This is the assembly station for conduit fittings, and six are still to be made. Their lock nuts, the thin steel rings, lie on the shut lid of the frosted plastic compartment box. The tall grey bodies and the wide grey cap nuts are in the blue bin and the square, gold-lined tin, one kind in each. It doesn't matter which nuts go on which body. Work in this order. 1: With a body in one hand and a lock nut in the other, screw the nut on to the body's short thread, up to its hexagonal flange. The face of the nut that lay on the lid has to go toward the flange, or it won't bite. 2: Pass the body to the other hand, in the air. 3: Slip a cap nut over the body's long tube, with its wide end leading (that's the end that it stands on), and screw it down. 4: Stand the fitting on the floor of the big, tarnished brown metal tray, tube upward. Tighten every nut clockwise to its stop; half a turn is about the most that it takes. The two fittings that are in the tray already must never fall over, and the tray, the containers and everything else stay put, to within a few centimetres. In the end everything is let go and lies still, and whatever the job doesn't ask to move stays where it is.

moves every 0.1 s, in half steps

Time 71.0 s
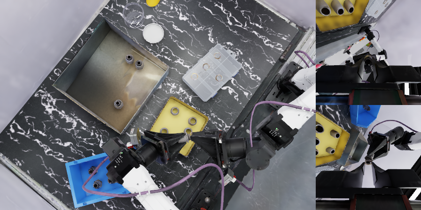C582 R530702251406535495469412463025 L524704253570549552482441579027

R500500500500500500490 L502496500
L502496500
L502496500
L502496500
R500500500498500500490 L502496500
R500502500496502499490 L502496500
R502504502487504499490 L502496500
R502506502479508499490 L502496500
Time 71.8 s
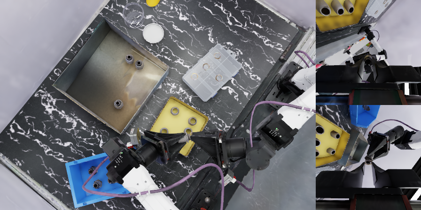C582 R530702251406535495469411465025 L524704253570549552482441579027

R500510502471512498490 L502496500
R501514504465514498490 L502496500
R501516504462516496490 L502496500
R503520503462516496490 L502496500
R503520503468514495490 L502496500
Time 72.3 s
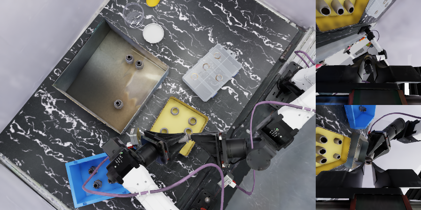C582 R531702251406534495467407486025 L524704253570549552482441579027

R503522505474512496490 L502496500
R503520505483508496490 L502496500
R503518503491506496490 L502496500
R503518505495504495490 L502496500
R503518505497504495490 L502496500
